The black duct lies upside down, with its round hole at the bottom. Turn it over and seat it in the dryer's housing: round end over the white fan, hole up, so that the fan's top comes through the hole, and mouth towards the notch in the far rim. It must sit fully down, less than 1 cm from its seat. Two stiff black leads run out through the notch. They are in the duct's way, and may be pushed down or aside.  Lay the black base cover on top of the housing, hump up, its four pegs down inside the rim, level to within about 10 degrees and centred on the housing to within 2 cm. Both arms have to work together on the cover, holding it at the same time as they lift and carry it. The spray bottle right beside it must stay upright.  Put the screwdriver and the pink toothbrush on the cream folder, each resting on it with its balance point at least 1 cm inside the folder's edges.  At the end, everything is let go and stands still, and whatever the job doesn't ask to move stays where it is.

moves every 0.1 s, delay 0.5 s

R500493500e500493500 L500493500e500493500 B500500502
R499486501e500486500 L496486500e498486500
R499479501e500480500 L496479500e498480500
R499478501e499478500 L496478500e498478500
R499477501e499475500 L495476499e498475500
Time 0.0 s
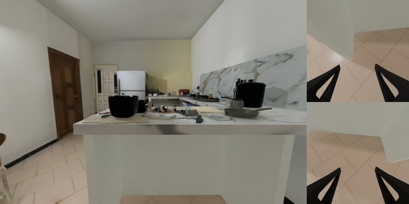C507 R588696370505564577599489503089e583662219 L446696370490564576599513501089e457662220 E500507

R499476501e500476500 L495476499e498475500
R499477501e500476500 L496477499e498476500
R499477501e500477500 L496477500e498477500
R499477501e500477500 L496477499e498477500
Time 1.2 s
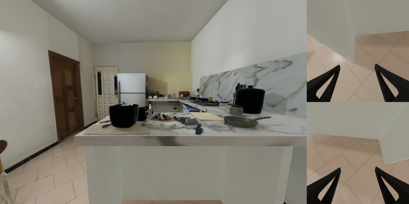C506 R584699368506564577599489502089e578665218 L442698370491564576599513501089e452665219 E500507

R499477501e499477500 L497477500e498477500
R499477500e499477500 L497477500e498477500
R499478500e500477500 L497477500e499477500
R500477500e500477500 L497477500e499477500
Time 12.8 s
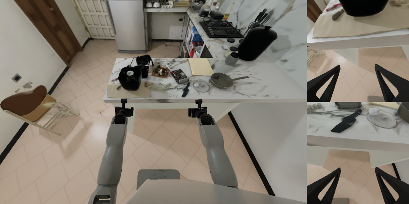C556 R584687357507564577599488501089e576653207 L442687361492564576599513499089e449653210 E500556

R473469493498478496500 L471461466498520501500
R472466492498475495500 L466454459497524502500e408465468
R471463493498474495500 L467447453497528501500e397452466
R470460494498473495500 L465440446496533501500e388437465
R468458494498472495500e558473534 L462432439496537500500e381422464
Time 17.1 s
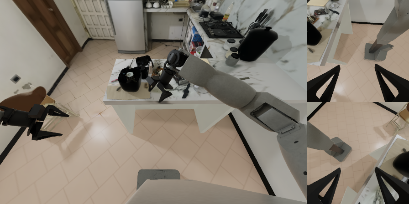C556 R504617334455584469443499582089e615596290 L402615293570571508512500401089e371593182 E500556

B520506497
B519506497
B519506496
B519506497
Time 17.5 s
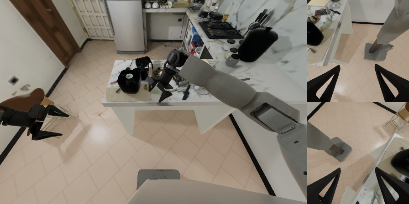C556 R499615337455584468441499581089e610594295 L397613294570571509514500401089e367590183 E500556

B519506497
B519506497
B519506497
B519506496
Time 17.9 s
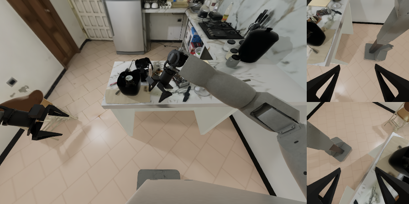C556 R499615337455584469442499581089e610595294 L397614295570571509513500401089e367591183 E500556

B519506496
B519506496
B519506497
B519506497
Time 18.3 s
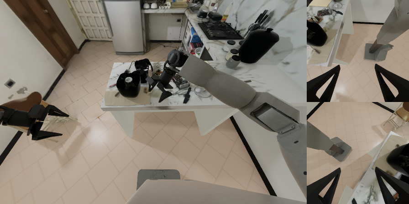C556 R505614332455584469442499582089e616594289 L403613291570571509513500401089e372590179 E500556

B520506497
B520506497
B520506497
B519507497
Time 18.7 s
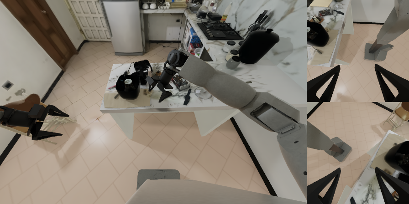C556 R501615336455584469443499582089e612594292 L399613295570571508512500401089e367590183 E500556

B519507496
B519507496
B519506497
B519506497
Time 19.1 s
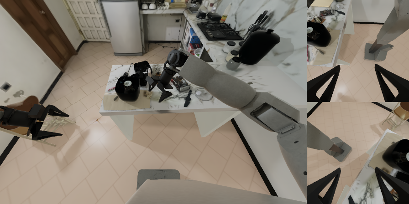C556 R502615336455584469442499582089e613595293 L400614295570571509513500401089e368591183 E500556

B519506497
B519506497
B519506497
B519506496
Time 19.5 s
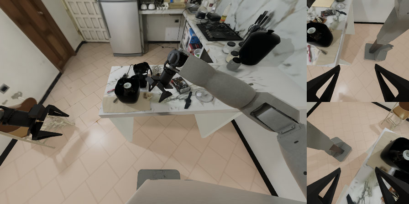C556 R502613335455584469442499582089e613593292 L400611294570571509512500401089e369589183 E500556

B519506497
B520506497
B520506497
B520506496
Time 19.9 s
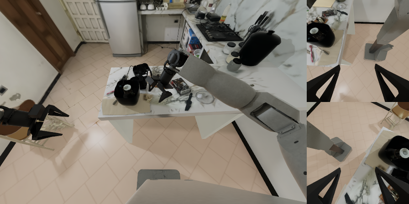C556 R502615337455584469442499581089e613594294 L400613295570571509513500401089e369591183 E500556

B519506496
B519506497
B519506497
B519506497
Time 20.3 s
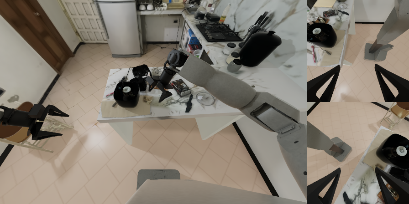C556 R501618337455584469442499582089e612597293 L399616295570571509512500401089e367593184 E500556

B519506497
B519507496
B519507496
B519507497
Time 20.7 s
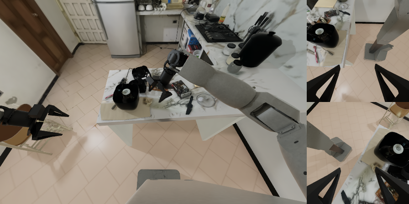C556 R501616334455584468442499581089e612595292 L399614292570571509513500401089e369591180 E500556

B519506497
B519506497
B519506497
B519506497
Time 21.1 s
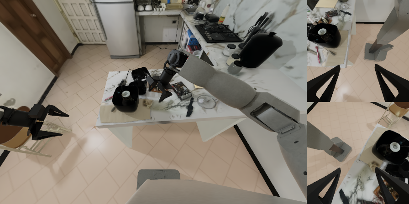C556 R502615337455584469443499582089e612595292 L399613297570571508511500401089e367591185 E500556

B519506497
B519506496
B519506497
B519506497
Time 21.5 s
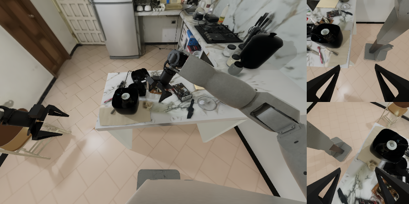C556 R504619336455584469442499581089e615598294 L402617295570571509513500401089e371594183 E500556

B520506497
B520506497
B520506497
B519507496
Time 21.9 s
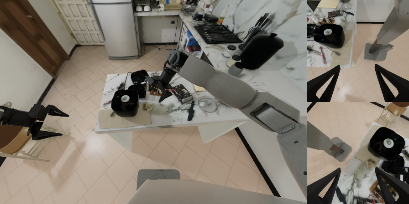C556 R504612340455584468441499581089e616592298 L403611297570571510514500401089e373588185 E500556

B519507496
B519507496
B519506497
B519506497
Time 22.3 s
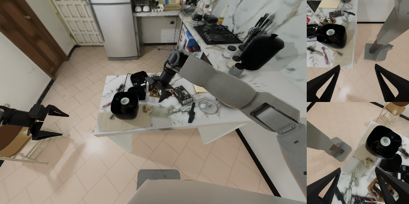C556 R501617337455584469443499582089e612597293 L399616296570571508512500401089e366593185 E500556

B519506497
B519506497
B519506497
B519506497
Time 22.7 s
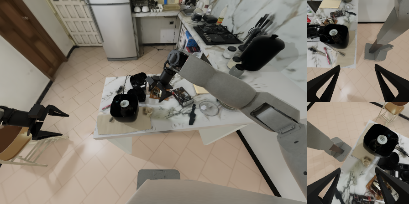C557 R500616336455584469442499582089e611596293 L398615295570571509513500401089e367592183 E500556

B519506497
B519506497
B519506496
B519506496
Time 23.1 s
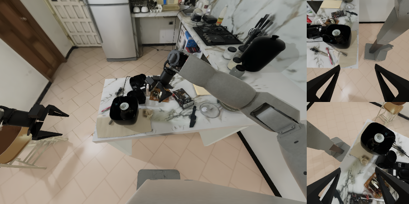C555 R500610338455584469442499582089e611590295 L398609296570571509513500401089e367586185 E500556

B519506497
B519507497
B519507497
B519507497
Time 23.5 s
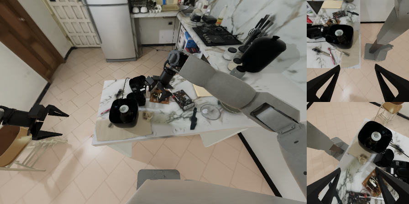C556 R500614334455584469442499582089e611594291 L398612293570571509513500401089e367590181 E500556

B519506497
B519506497
B519506496
B519506496
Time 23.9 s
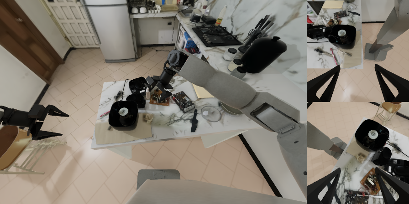C556 R505614334455584468442499581089e616594292 L403612292570571509513500401089e372590181 E500556

B519506497
B519506497
B519506497
B519506497
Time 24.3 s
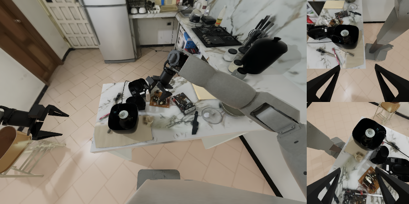C556 R501614336455584468442499581089e612594294 L399613294570571509513500401089e369590182 E500556

B519507497
B519507497
B519507496
B520506496
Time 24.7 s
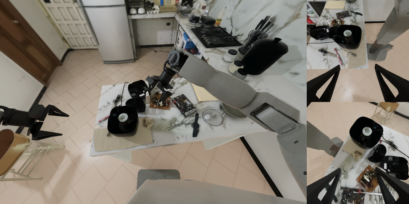C556 R501616338455584469442499581089e612596296 L399614297570571509513500401089e368592185 E500556

B520506497
B519506497
B519506497
B519506497
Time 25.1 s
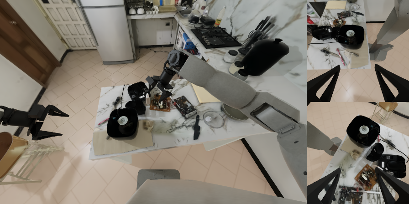C556 R504613336455584469443499582089e615592292 L402611295570571508512500401089e370588183 E500556

B519506497
B519506497
B519506496
B519506496
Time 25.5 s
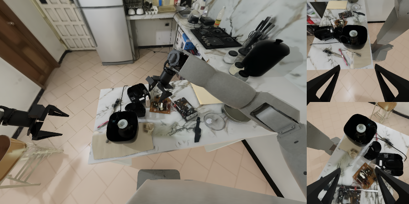C556 R502614335455584469442499582089e613594292 L400612294570571508512500401089e368590183 E500556

B519507496
B519507497
B519507497
B519506497
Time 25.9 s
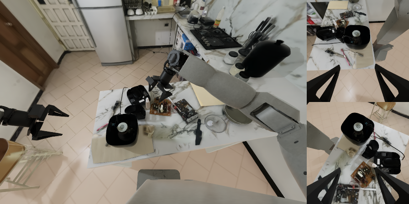C556 R500616338455584469442499582089e611595295 L398614297570571509512500401089e367591185 E500556

B519506497
B519506497
B519506497
B519506497
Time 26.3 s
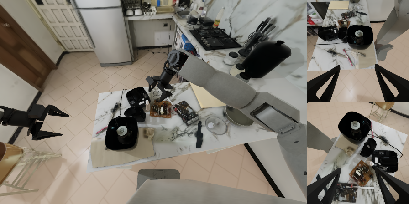C556 R501612337455584468442499581089e612591295 L399610295570571509513500401089e369588183 E500556

B519506497
B519506497
B519507497
B519507496
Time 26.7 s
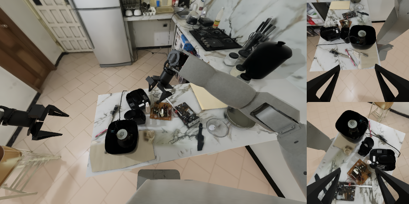C556 R501616337455584469442499582089e612595293 L399614295570571509512500401089e368592184 E500556

B519507496
B519506497
B519506497
B519506497
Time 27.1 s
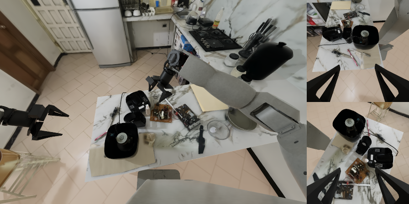C556 R499613334455584469443499582089e610592290 L397611294570571508511500401089e364588183 E500556

B519506497
B519506496
B519506497
B514505498
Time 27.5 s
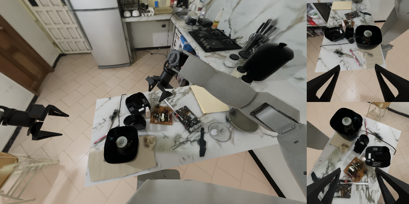C555 R503613338455584468442499581089e614593296 L401612296570571509513500401089e371589184 E500556

B509504499
B505503499
hold
hold
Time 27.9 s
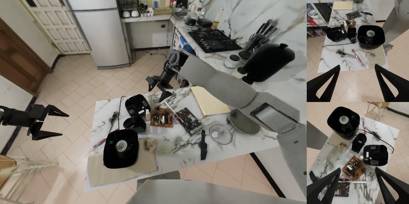C556 R497615340455584469443499582089e607595295 L394614300570571508511500401089e362591188 E500556

hold
hold
R492504498500499498500
R483510496500498497500
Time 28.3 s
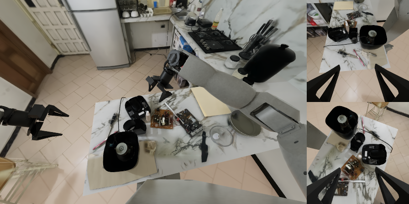C555 R501614339455584469442499582089e612594296 L399612297570571509513500401089e368590186 E500556

R467520493500496494485
R453525489500494493485e462486522
R443528488501492492479e451483525
R441525490502492491487
R440525492503492491479
R440533487502491489486e430488516
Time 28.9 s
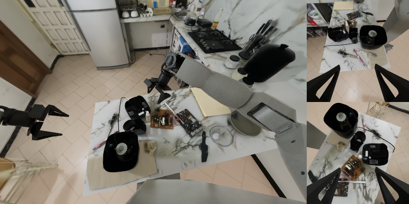C555 R498619338459585468441502581086e608594297 L399612297570571509513500401089e368590186 E500556

R445536484501492491487e436490511
R449535485501494493495e441494506
R462531486501497497500e459501500
R476527486
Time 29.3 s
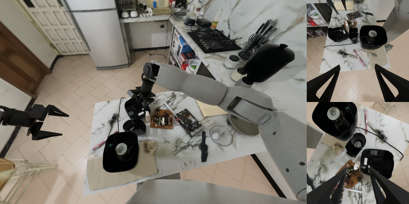C555 R479631334471589465435509575057e591591304 L399612297570571509513500401089e368590185 E500556

R491523489
R497521493
R499513495
R499504498
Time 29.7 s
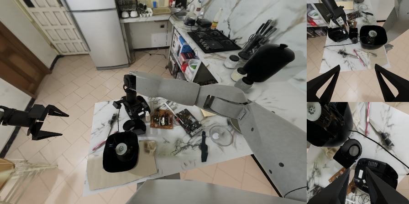C555 R461646329485592464431515570040e571590308 L399612297570571509513500401089e368590185 E500556

hold
R499498500
R499498500
R499498500
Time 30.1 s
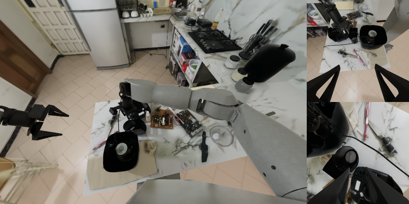C556 R458656322485592464430516570040e567595304 L400614294570571509513500401089e369592182 E500556

R499498500
R499498500
R500498500
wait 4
R498508497
R496517494501502500500
R496520493
R496521489499502499500
R496516492
R497512494
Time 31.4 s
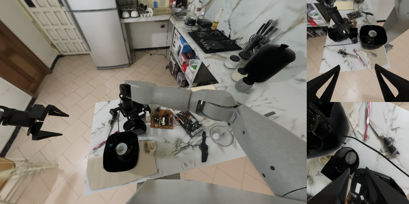C556 R457658322485592464430516570040e566597303 L400614294570571509513500401089e369592182 E500556

R499506496500500499460
R500502498500500499460
R500499499500500500475
R500499500500500500495
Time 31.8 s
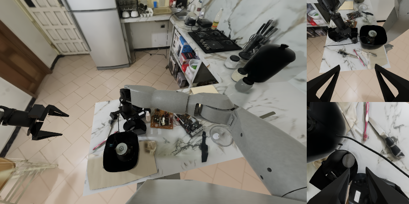C556 R456665320484593466431515571040e565599301 L400614294570571509513500401089e369592182 E500556

hold
hold
hold
hold
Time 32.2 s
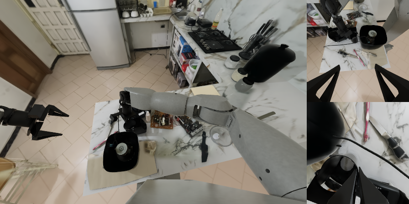C556 R455667319484593466432515571005e564601300 L400614294570571509513500401089e369592182 E500556

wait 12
R500487500
R500476500
R500458500
R499443502
R501437504500500503496
R505441504500500504496
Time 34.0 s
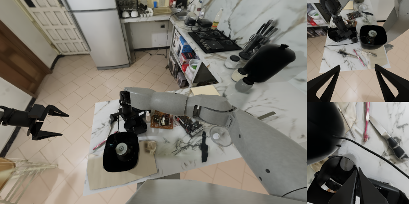C556 R455667319484593466432515572004e565600301 L400614294570571509513500401089e369592182 E500556

R509455502500502513496
R509465503500504522496
R514472502498504526496
R519480499497503524496
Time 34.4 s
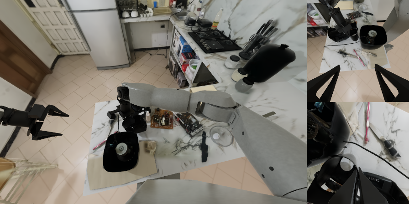C556 R455654318484593466432515572004e567597303 L400614294570571509513500401089e369592182 E500556

R516479499498503525496
R514473498498503526496
R513473498498503526496 L507499504500500496500
R514474498498503526496 L514499507500501493500
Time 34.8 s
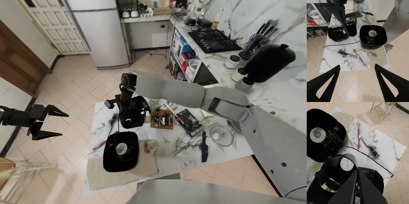C556 R456635321461587469433497574004e578596302 L400614294570571509513500401089e369592182 E500556

R514475498498503526496 L526498515501502488500
R514475498498503526496 L534495521502503484500
R514473499499504526496 L544494527503504480500
R513472499499504526496 L549493531504504477500
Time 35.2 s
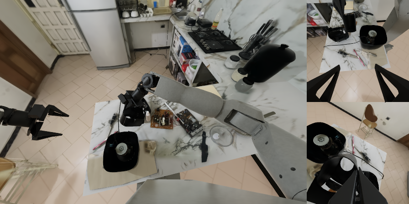C556 R461626323431566471443475578004e595608292 L400614294571570509513499401089e369592183 E500556

R513472498499503527496 L551491532504504476500e493496536
R512472498499503527496 L553490534504503475500e496500540
R511472498499503526496 L547491531503504479500
R511471499499502526496e491522473 L544488532504503479500e513527538
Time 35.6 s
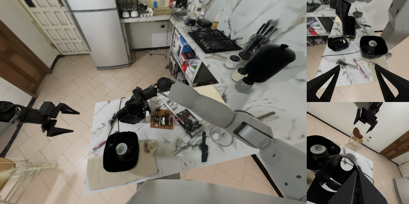C556 R466616324410536475460457581004e604617281 L413615299584554506510497401089e368593188 E500556

R510473499499502522496e488519478 L543490530504503479500e519535536
R506477499499502519496 L544492528504503478500e524541534
R504484498499501513496 L539492525503502481500e523537530
R503485500499501510496 L532490522503502484500e521530526
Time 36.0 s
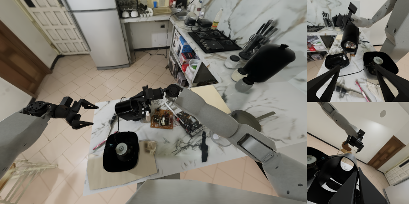C556 R471606325402500481484446583004e608626269 L431616308596527503504497400089e368595199 E500556

R502488500500500505496 L521490516503501490500e514519519
R501489501501500503496 L509491510503500496500e507508510
R501490501 L501494504
R501490501 L499496502
